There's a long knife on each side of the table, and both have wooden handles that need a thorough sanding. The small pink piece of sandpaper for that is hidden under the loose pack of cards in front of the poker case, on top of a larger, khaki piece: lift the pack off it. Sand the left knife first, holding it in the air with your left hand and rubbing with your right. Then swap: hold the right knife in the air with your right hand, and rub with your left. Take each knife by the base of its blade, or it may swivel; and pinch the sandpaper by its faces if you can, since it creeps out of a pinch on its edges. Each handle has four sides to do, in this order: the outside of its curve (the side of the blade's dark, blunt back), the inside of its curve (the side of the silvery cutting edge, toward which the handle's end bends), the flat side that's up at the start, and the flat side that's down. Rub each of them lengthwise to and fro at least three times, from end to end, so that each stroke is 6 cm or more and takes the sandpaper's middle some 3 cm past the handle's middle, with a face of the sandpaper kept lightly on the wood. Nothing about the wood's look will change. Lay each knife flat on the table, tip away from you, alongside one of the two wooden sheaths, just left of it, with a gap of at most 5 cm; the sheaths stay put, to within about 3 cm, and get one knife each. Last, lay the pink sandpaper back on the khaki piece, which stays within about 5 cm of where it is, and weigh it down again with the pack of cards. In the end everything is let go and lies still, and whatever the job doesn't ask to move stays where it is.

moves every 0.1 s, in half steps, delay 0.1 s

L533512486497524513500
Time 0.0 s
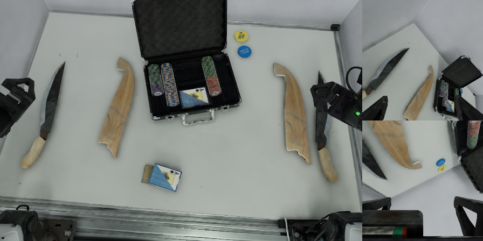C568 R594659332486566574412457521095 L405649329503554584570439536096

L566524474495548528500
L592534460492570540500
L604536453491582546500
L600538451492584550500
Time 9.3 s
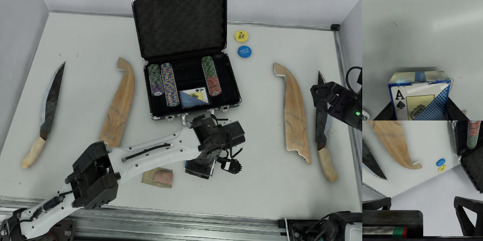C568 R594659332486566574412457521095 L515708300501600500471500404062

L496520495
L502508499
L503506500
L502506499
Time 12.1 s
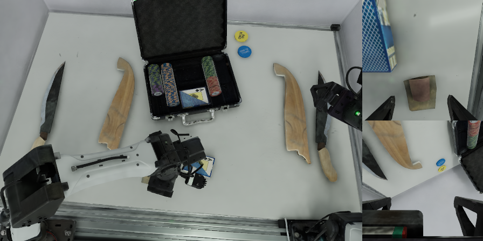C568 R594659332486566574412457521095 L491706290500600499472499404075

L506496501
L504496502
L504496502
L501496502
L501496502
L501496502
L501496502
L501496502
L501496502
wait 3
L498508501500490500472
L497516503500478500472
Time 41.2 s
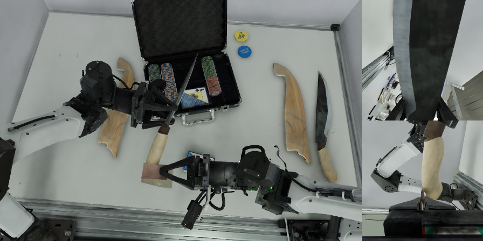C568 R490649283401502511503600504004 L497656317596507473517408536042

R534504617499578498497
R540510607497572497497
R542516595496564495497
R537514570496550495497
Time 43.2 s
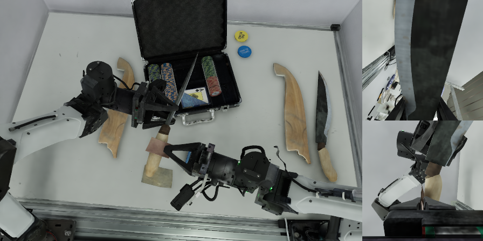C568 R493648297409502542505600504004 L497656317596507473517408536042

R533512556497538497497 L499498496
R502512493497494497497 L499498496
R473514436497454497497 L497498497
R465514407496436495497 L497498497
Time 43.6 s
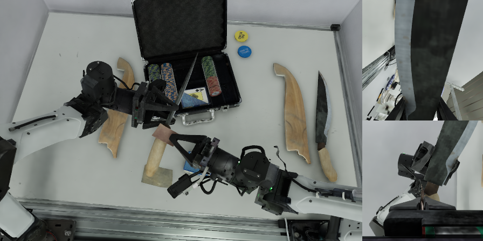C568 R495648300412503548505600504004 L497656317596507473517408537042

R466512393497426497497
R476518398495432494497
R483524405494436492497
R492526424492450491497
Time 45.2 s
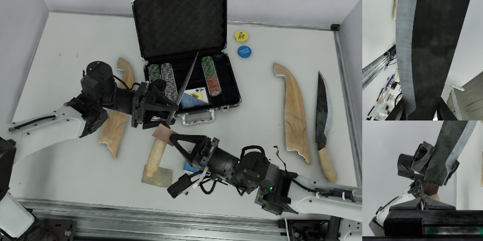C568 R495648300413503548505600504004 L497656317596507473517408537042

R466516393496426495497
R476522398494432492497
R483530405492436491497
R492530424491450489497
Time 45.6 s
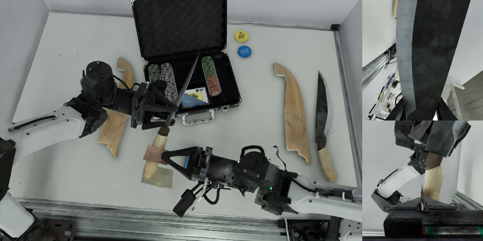C568 R490649288402503521504600504004 L497656316596507471517408536042

R497530437492460491497
R510516515496508495497
R522504583498554501497
R536504616500576500497 L503502503
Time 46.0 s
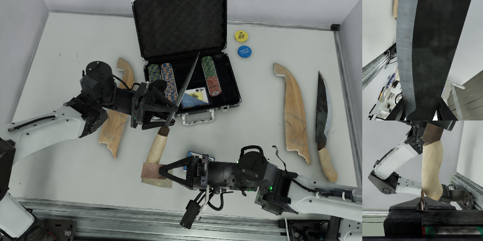C568 R490649284401504514505600504004 L497656316596507472517408536042

R550508633499588498497
R553514614497578497497
R552516594496568495497
R532494551499536506497
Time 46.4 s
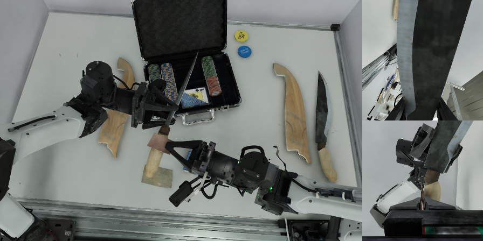C568 R495648300412503547505600504004 L497656317596507473517408536042

R513470515504510515497
R505474503504500515497
R504474499503498513497
R504478499502498512497
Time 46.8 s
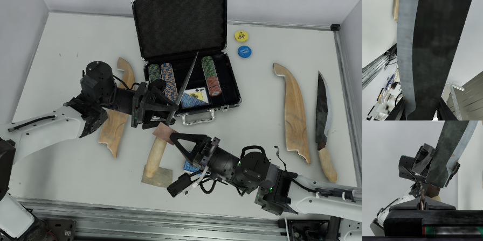C568 R496647302415501552504600505004 L497656317596507473517408537042

R503484500502498509497
R503484500502498509497
R503484500502498509497
R503486497502498509497
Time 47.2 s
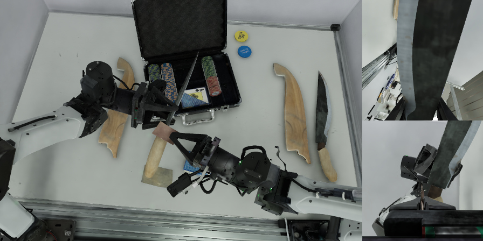C568 R496646302415499552502600505004 L497656317596507472517408536042

R503492497501498507497
hold
R502504499
R502510499
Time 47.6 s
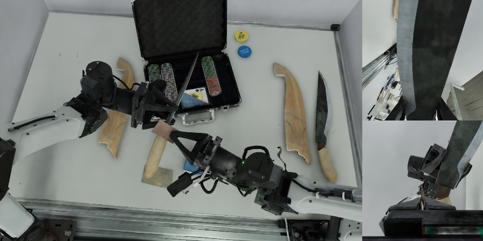C568 R496643301415495552498600507004 L497656317596507472517408536042

R500512500
R501510502
R500506500
R500504500
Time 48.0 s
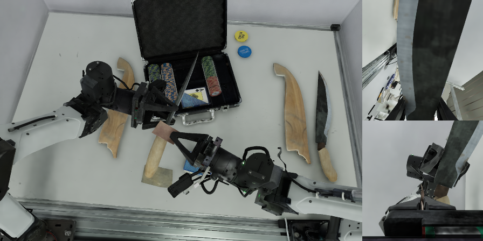C568 R496644301414496551498600506004 L497656317596507472517408536042

R500504503
R500504503
R512504459485472504497
R526504416473444512497
R550496410437444534497
R566474420405456555497
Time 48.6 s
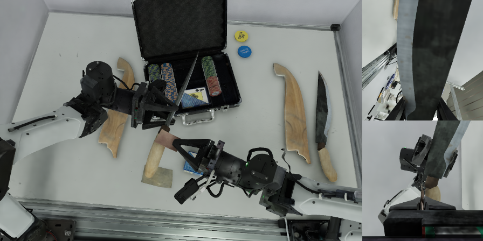C568 R500649295408499538496600493004 L497656317596507472517408536042

R552476444376470564497
R536492462359476565497
R519506476349478562497
R513514481345478561497
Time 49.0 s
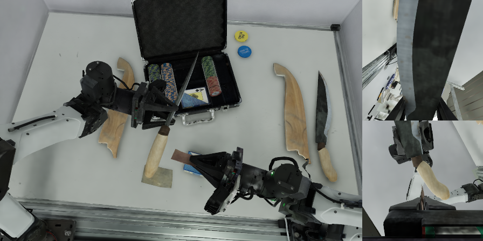C568 R507650288405495531475573437004 L497656317596507472517408536042

R505516488344480559497
R501520494343480558497
R498518494341480559497
R498518494341480559497
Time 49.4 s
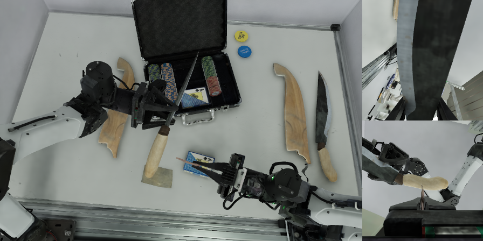C568 R507656287405494530470504405004 L497656317596507472517408536042

R492526496338484556497
R485532497337484551497
R473540502338488546497
R466546502340492539497
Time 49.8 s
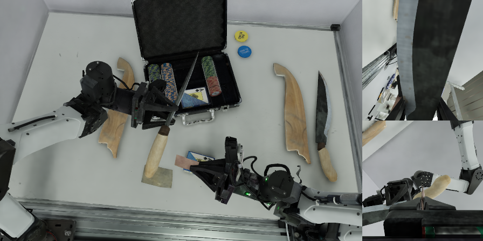C568 R506665287405497530480430431004 L497656317596507472517408536042

R438516510363494535497
R412478519386496538497
R410444520429498533497
R426436514459498526497
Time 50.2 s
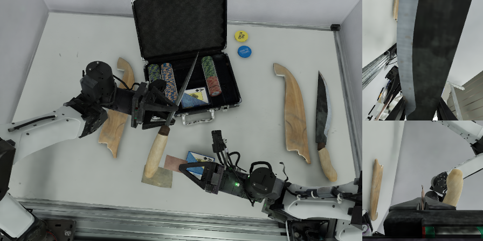C568 R496666290404499529496402483004 L497656317596507472517408536042

R460458505480500514497
R477476504492502506497
R486492501
R488496502
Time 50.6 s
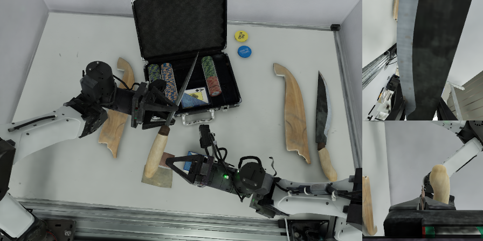C568 R492661290404495528502400491004 L497656317596507472517408536042

R487494500
R489492499
R489492499
R493494501
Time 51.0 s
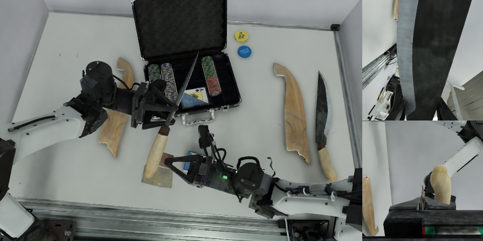C568 R491661290404495529502400492004 L497656317596507472517408536042

R497498503
hold
hold
hold
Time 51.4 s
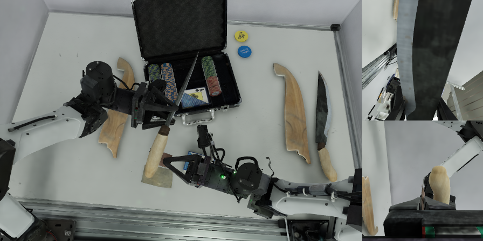C568 R491661290405496530502400492004 L497656317596507472517408536042

R502492499503500503497
R502486499504498505497
R502486499504498505497
R502480499505498509497
R503474497506498511497
R503472497506498511497
R503468497507498512497
R503464495507498515497
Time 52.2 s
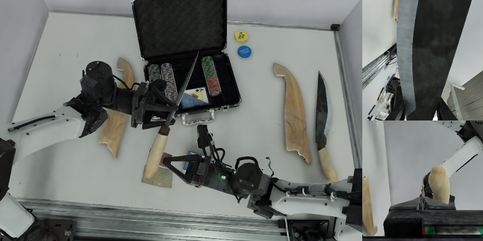C568 R491660290405495530503400491004 L497656317596507472517408536042

R503464495507498515497
R503462495507498515497
R503462495507498515497
R503464495507496515497
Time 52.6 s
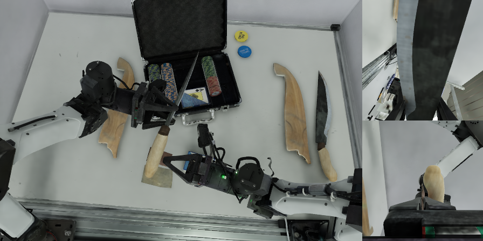C568 R491658290405491530506401490004 L497656317596507472517408536042

R505462493507496515497
R505460493508496516497
R505460493508496516497
R500500500500500500497
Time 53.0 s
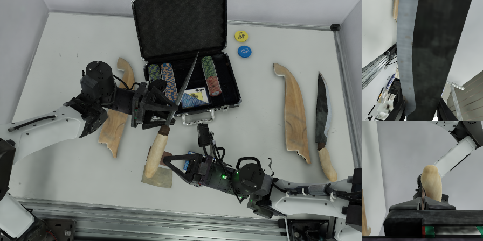C568 R491657290405490530507401489004 L497656317596507472517408536042

hold
hold
hold
hold
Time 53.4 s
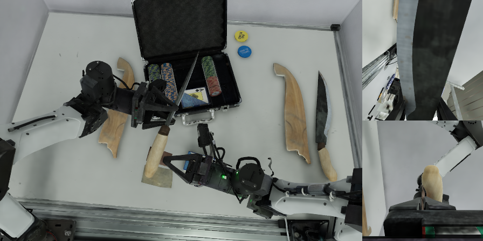C568 R491658290405491530507401489004 L497656317596507472517408536042

R500496500
R500496500
R491504458503472497497
R484512415503444495497
R484508409505442493497
R491500417506446498497
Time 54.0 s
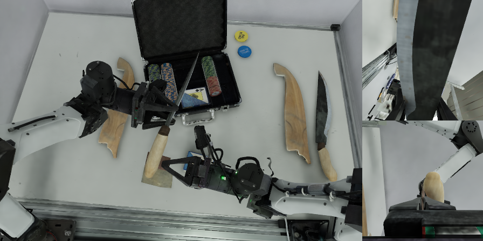C568 R489659285402493517505401490004 L498656316596507472517408536042

R506486495502498506497
R518476566499544511497
R529470601497566515497
R538466609497572518497
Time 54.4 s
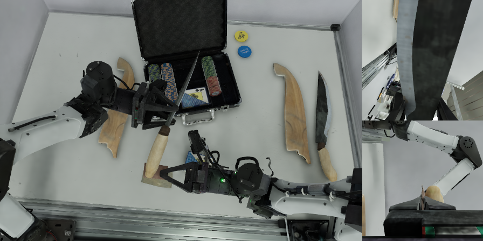C568 R490659287403493521505401490004 L498656316596507472517408536042

R541472593497564515497
R542480582496558511497
R537484563498546510497
R532482549498536510497
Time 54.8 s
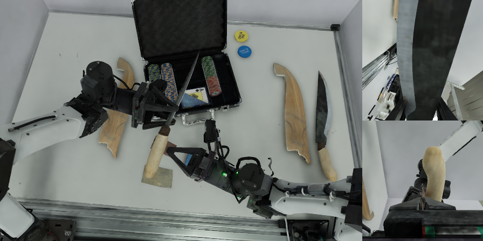C568 R494657298412490547505401490004 L498656316596507472517408536042

R500484487504492507497
R471488431508452504497
R461490400511432501497
R462492388510426500497
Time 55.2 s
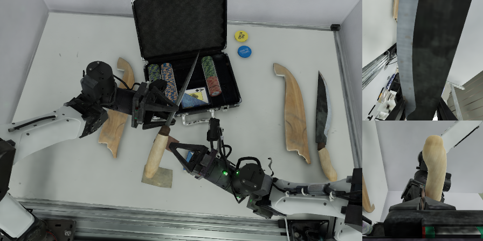C568 R493657295409490541506401489004 L498656316596507472517408536042

R473500398507432496497
R480508407506440495497
R487502422506450498497
R495492434505458503497
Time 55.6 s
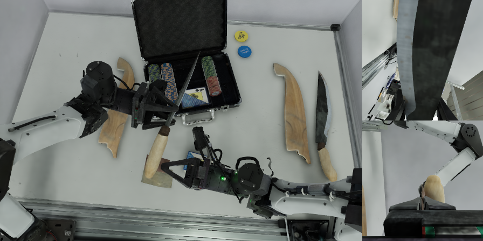C568 R489659284402493516506401490004 L498656316596507472517408536042

R506480501502502509497
R518470563499542514497
R529468595497562515497
R538464609497572518497
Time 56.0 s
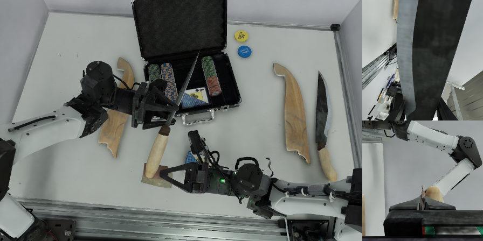C568 R490659286402493521505401490004 L498656317596507473517408536042

R542468598497566515497
R543476586496560514497
R539480566497546513497
R534478550499536511497
